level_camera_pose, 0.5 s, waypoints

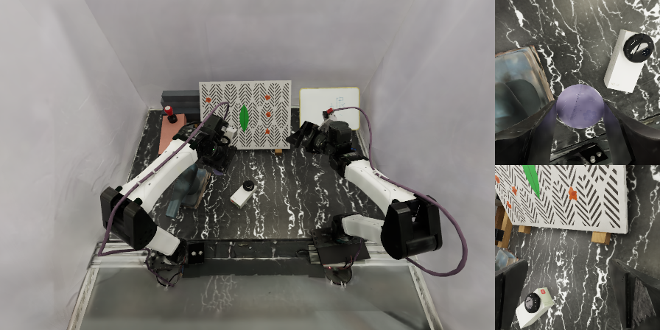R 187 674 522, -47 38 79, 79 58 19, 90. L -117 678 403, 17 92 36, 90 0 -44, 50. Camera 852, -2 86 52, 100 2 0
R547669381453538579579558519090 L471670351517592536590500456050

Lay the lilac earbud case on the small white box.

L483672341521591536586500449008
